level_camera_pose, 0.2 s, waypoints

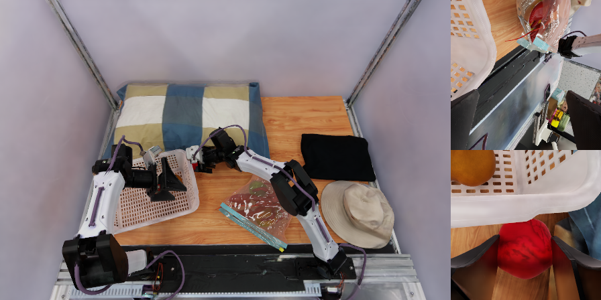R -128 934 475, -87 50 1, -15 -29 95, 53. L -163 788 300, 83 54 17, 54 -84 2, 91. Camera 985, -1 87 50, 100 1 0
R468734369413550501485471595053 L459697325583554517554416502091

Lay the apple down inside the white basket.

R470737368415553500484474595035 L462692323590542513543410502091
